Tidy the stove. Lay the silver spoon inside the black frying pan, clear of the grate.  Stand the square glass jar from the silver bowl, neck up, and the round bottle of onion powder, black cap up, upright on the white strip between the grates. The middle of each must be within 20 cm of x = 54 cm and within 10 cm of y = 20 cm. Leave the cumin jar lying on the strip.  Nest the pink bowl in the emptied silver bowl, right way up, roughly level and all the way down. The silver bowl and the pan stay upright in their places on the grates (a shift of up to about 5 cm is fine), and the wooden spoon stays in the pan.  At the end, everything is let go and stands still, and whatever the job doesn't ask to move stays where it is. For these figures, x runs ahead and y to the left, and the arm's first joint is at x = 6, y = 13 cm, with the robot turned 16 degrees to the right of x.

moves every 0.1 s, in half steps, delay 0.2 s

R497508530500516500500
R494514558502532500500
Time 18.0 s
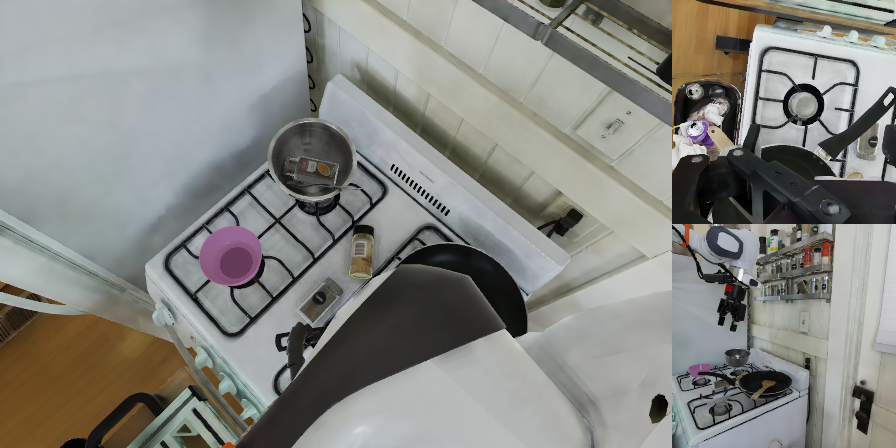C568 R526637243476597490421486559087e450562176

R488528611502558498494
R486540651504578498494
R481550675504588498491
R482556681504590498500
R481560681504586496492
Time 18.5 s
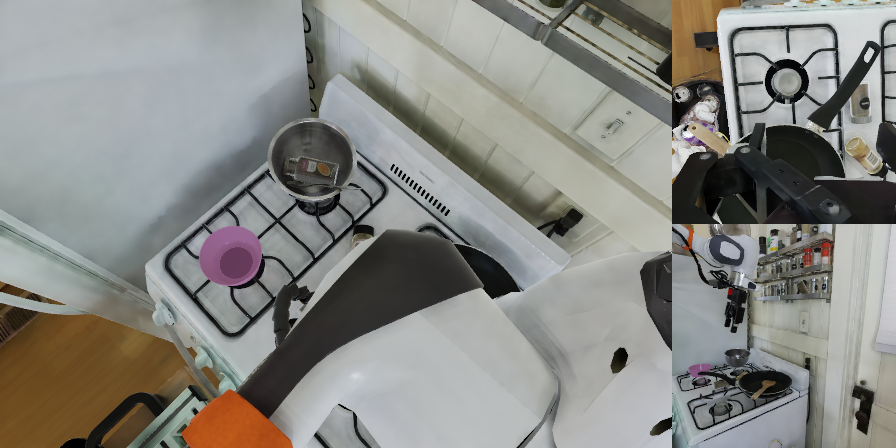C568 R524640259476597500440485578081e451561180

R481560679505582492500
R477562677505574488493
R473564676503568486500
R467570675504558482493
R465572675504552480500
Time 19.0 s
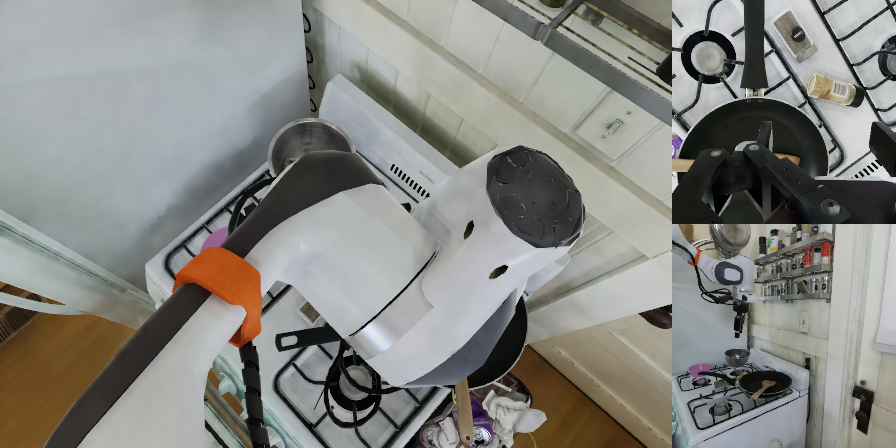C568 R520651292487598514485484598071e457559191

R469576676501542476492
R471574680499538472500
R472574682499534472494
R474576686499532474500
R485556639500522486500
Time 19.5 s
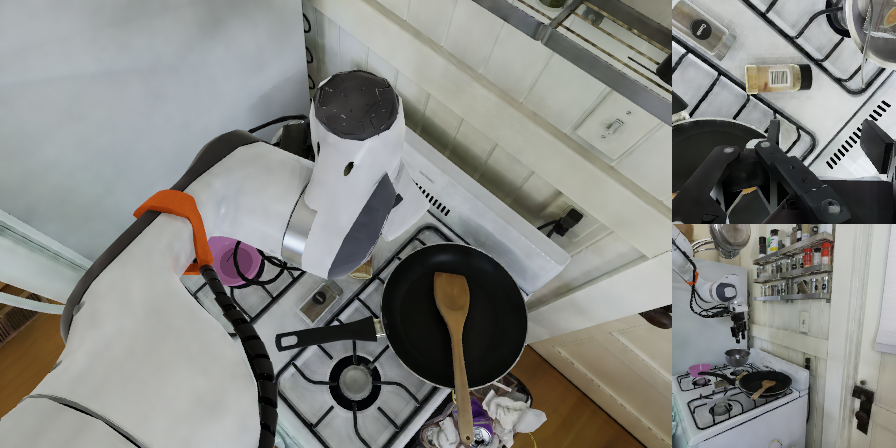C568 R513663319507598516509483598062e464559205

R498534594500514496500
R510514553502510500500
R517498530502506498500
R512490515
R511492511
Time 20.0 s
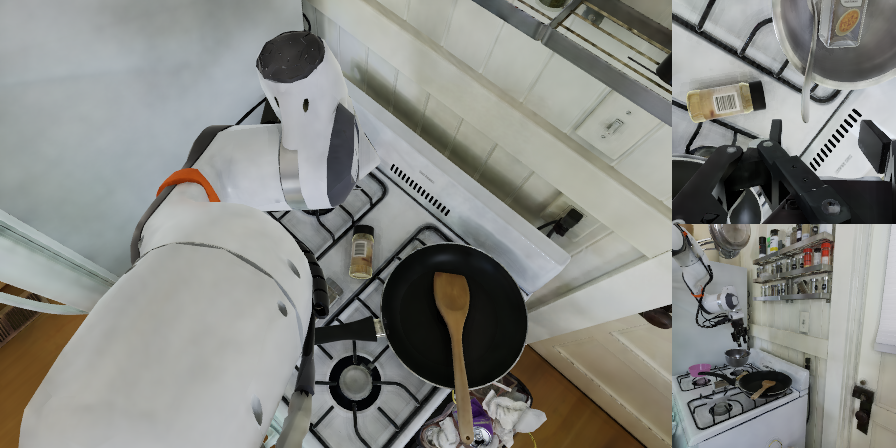C568 R508674340518597514519482597059e476564223

R507496507
R506500503
R502502500
R502504498
hold
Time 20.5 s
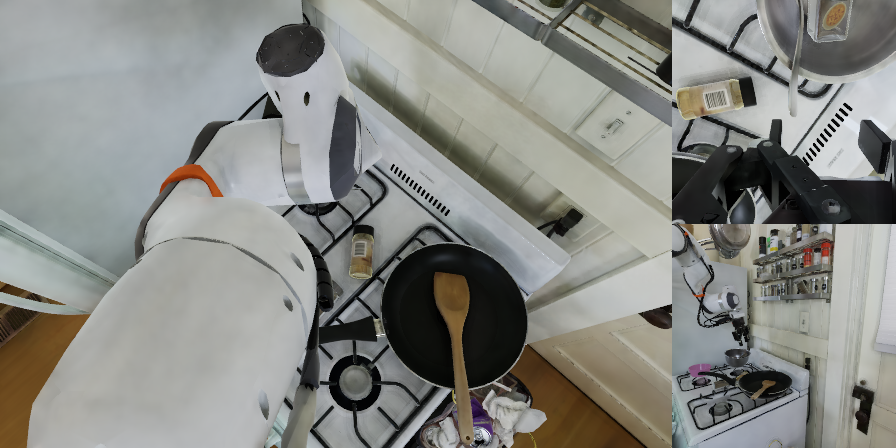C568 R509672343520597515520481596059e477564224

hold
hold
hold
hold
R498508496505498492492
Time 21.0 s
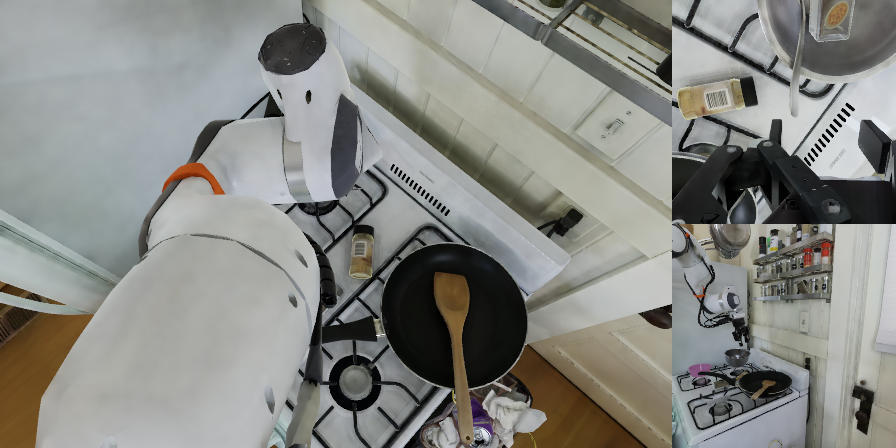C568 R510673342520597514521482596059e478564224

R497518494510496485492
R495540491517494474480
R487562487526490467487
R487582489523490472486
R487594491518490484500
R490586497511494495500
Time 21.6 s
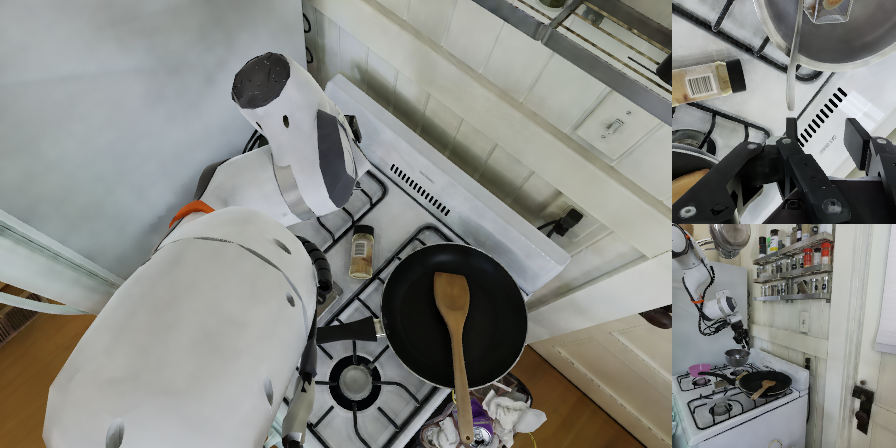C568 R512678343535591521515473595038e478565225

R492574503508494503500
R487548507506496505500
R485526508506496505500
R483510510506496505500
R481502510508496505500
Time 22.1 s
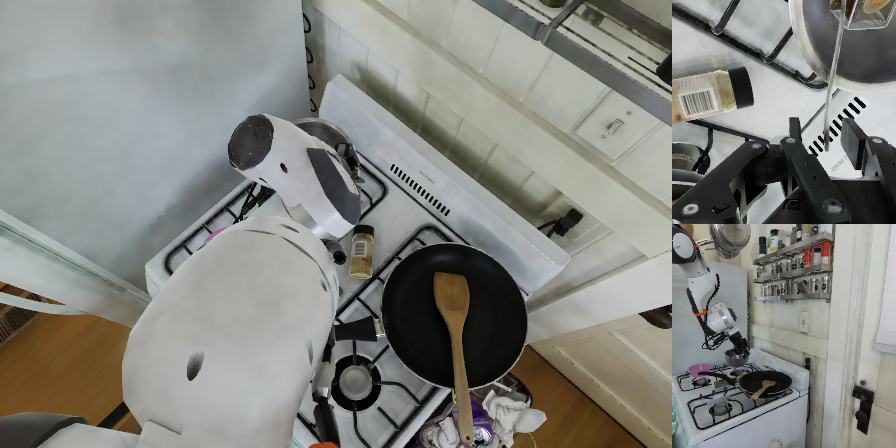C568 R514691341540588525511469594034e481567230

R481500508506496505500
R481502506506496505500
R484504502504496504500
R488504499
R494504495
